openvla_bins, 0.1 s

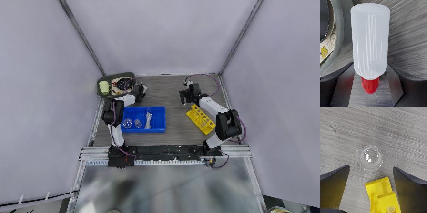R 214 -62 1011, -17 -20 96, 95 -27 12, 82. L -223 -82 1118, -15 -22 96, 80 54 25, 56. Camera 966, -3 -50 -87

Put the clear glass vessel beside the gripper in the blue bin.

128 128 128 128 128 128 242 131 126 113 125 128 124 44
